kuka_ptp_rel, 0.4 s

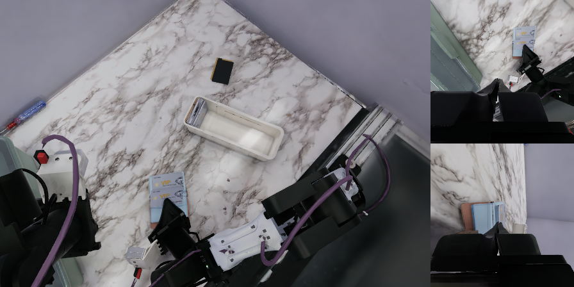R joints 71 125 70 5 62 -27, 286 46 36, 93 -1 -38, 36 -28 89, 1. L joints -25 98 108 -76 6 14, 320 152 243, 32 -26 -91, -64 -77 -1, 0. Camera 149 3 752, 21 -22 -95, -72 -69 0

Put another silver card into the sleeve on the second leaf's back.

R: PTP_REL {A1 -1.99, A2 -0.73, A3 -2.26, A4 4.00, A5 -1.57, A6 -2.70}
R: GRIP(0.0)
L: GRIP(0.2)
